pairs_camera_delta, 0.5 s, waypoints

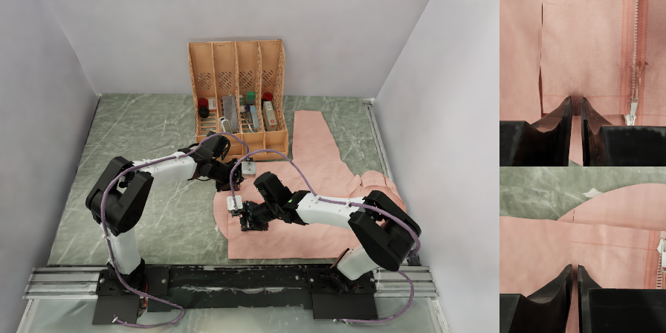R -20 191 950, -77 41 49, -12 -85 52, 5. L -40 67 1010, 70 34 63, 3 86 -50, 7. Camera 947, 3 -52 -86

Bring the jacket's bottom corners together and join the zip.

R: position x=+1 y=+0 z=+0 rotation rx=-0.6 ry=+0.3 rz=-0.2 grip=-5 | L: position x=-22 y=+3 z=+4 rotation rx=-0.8 ry=-0.1 rz=+0.6 grip=-7
